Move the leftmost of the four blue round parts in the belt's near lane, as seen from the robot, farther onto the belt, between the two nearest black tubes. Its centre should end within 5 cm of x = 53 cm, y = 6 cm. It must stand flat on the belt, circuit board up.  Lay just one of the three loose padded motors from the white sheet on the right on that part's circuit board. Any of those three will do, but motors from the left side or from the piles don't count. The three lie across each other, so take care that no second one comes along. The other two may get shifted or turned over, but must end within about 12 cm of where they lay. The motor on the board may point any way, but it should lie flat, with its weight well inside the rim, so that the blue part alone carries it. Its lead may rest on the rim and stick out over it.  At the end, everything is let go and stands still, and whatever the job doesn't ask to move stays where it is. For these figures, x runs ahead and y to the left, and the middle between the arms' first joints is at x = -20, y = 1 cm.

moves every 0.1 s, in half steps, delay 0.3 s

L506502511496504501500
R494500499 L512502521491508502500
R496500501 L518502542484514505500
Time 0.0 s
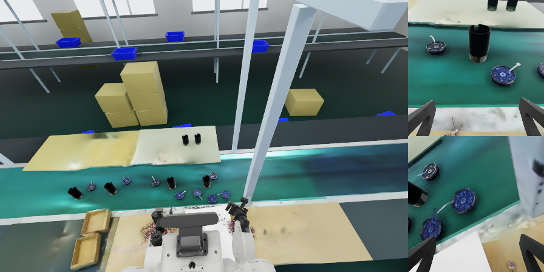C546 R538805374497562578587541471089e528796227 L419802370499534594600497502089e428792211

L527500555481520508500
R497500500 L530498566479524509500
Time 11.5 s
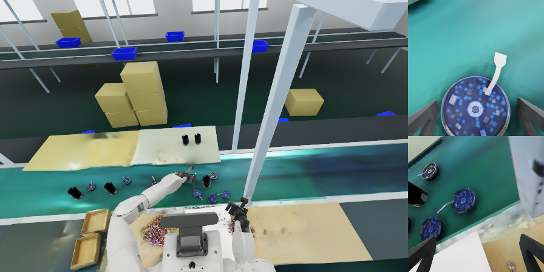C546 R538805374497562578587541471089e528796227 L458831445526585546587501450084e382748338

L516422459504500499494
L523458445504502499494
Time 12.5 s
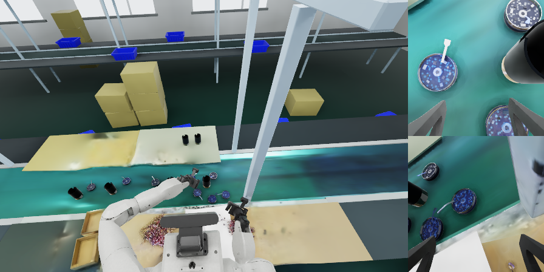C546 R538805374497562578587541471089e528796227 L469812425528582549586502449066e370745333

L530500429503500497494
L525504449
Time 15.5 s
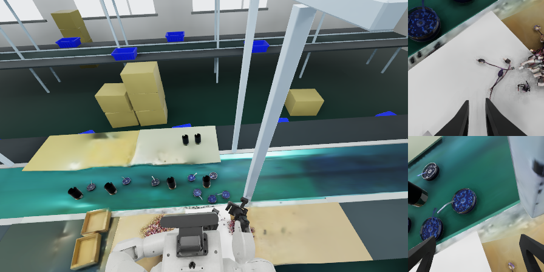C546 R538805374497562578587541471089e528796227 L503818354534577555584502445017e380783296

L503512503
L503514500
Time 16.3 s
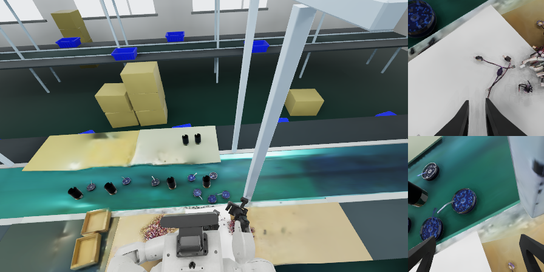C546 R538805374497562578587541471089e528796227 L504821353533577555584502446017e382786292

hold
hold
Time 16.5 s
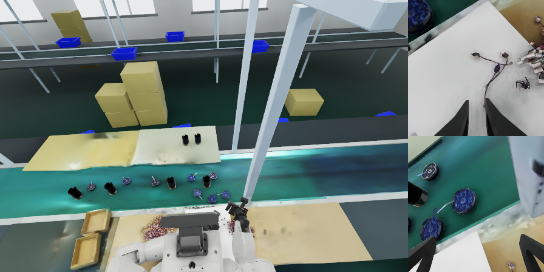C546 R538805374497562578587541471089e528796227 L504822353533577554584502446017e382786292

hold
L503506497494502502500
L507512492489504506500
L509516492491504508500
L510516497492504506500
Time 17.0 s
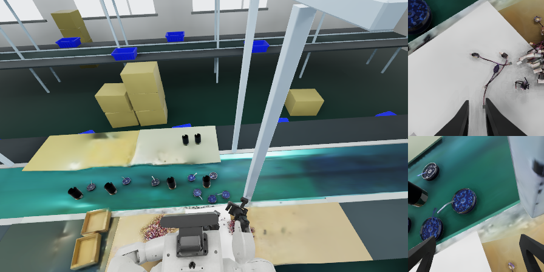C546 R538805374497562578587541471089e528796227 L504822352533578553583502445017e383786292

L506514501495502504500
L501512502
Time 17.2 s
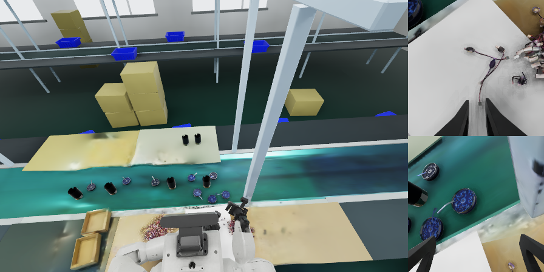C546 R538805374497562578587541471089e528796227 L505824351533581549582501443017e384787292

L500510503
L500508503
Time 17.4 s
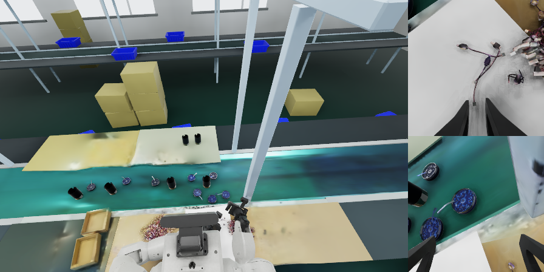C546 R538805374497562578587541471089e528796227 L506826350532583546582501442017e386787293

L501506502500500500495
L500508500500500500495
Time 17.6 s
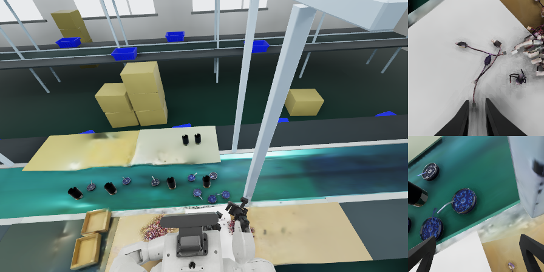C546 R538805374497562578587541471089e528796227 L506827350531583546582501442017e386788293

L500508500
L499506498
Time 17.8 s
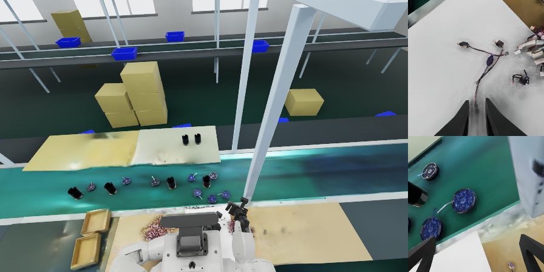C546 R538805374497562578587541471089e528796227 L506827351531583546582502442017e386788293

L500504500499500498487e496494511
L500504500499500498487e496494511
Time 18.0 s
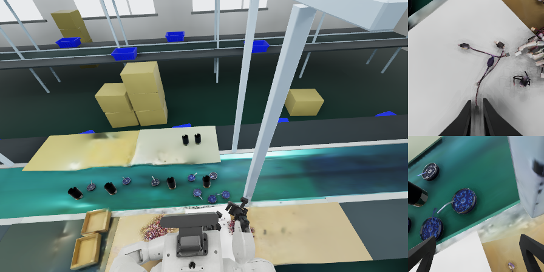C546 R538805374497562578587541471089e528796227 L506827351531583547582502442013e386788293

L500504497
hold
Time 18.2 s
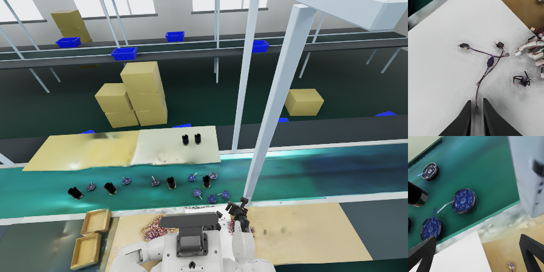C546 R538805374497562578587541471089e528796227 L506827351531583547582502442008e386787293

hold
L499496498
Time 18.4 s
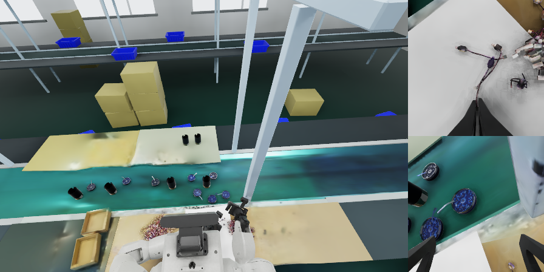C546 R538805374497562578587541471089e528796227 L507827351532583546581501442003e386787294

L499492498
L499480498
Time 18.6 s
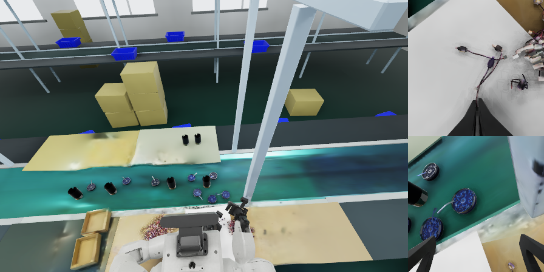C546 R538805374497562578587541471089e528796227 L507827351532582546581501442003e386787294

L500468500504500499497
L493450498509500495497
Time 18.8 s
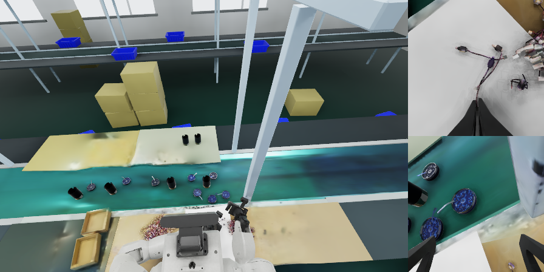C546 R538805374497562578587541471089e528796227 L507827351532583546581501442003e386787294

L484444493509500495497
L478456489506500495497
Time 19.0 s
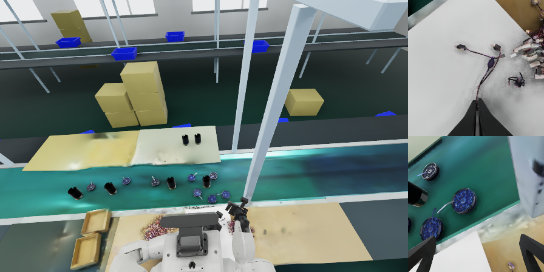C546 R538805374497562578587541471089e528796227 L507826351532583546581501442003e386787294

L486476483e482500478
L495492484
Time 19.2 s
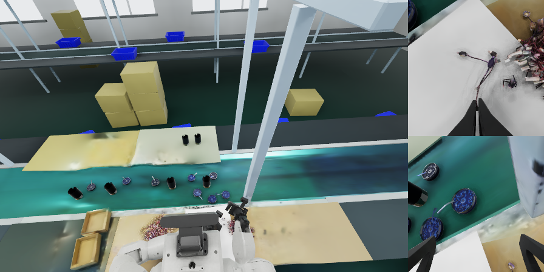C546 R538805374497562578587541471089e528796227 L506820351534580549581501442003e385787293

L496490501
L499492506
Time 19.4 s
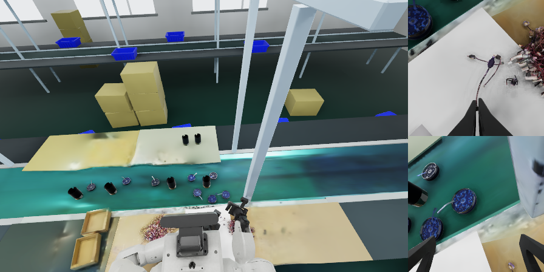C546 R538805374497562578587541471089e528796227 L504817350534579551582501442003e384788288

L498494504
L498494504
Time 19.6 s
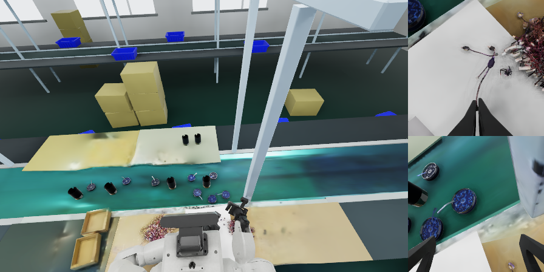C546 R538805374497562578587541471089e528796227 L504817348535580549581500442003e383788288

L498496504
L500496503
